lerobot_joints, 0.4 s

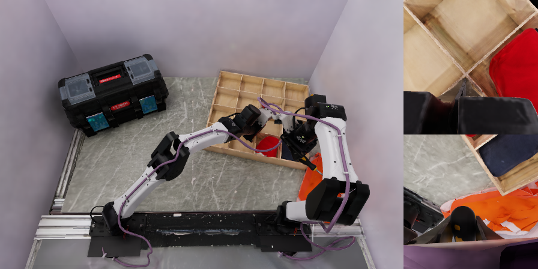R joints -10 78 75 -81 -8 -51, 213 -346 171, 11 12 -99, 66 -75 -1, 27. L joints -55 147 127 -19 1 0, 375 -237 51, 43 -65 -63, -83 -56 1, 0. Camera -178 11 956, 52 -2 -86, -1 -100 1
{"right_j1.pos": -9.6, "right_j2.pos": 78.4, "right_j3.pos": 74.7, "right_j4.pos": -81.2, "right_j5.pos": -7.7, "right_j6.pos": -50.6, "right_grip.pos": 31, "left_j1.pos": -55.1, "left_j2.pos": 147.1, "left_j3.pos": 127.2, "left_j4.pos": -19.5, "left_j5.pos": 1.0, "left_j6.pos": 0.4, "left_grip.pos": 0}

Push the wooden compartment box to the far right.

{"right_j1.pos": -9.6, "right_j2.pos": 78.4, "right_j3.pos": 74.7, "right_j4.pos": -81.2, "right_j5.pos": -7.7, "right_j6.pos": -50.6, "right_grip.pos": 0, "left_j1.pos": -54.9, "left_j2.pos": 149.2, "left_j3.pos": 127.4, "left_j4.pos": -17.4, "left_j5.pos": 0.0, "left_j6.pos": 0.3, "left_grip.pos": 0}
